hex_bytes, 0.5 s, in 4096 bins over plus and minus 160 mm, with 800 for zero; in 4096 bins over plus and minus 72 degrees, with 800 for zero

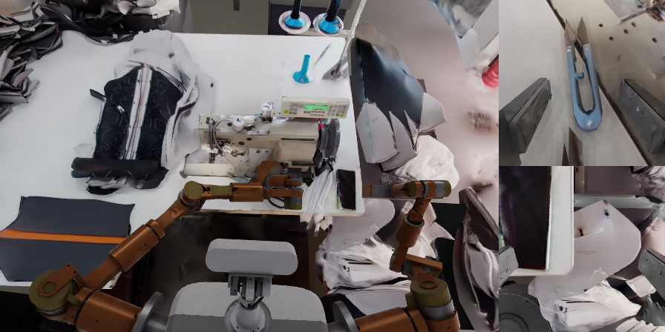R 485 1131 416, 2 96 29, 100 0 -4, 84. L 7 1210 502, -57 75 34, 51 -1 86, 45. Camera 1235, 2 91 42, 100 -2 0

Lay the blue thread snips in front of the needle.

8008008008008008000327C97F084B8018038057A9
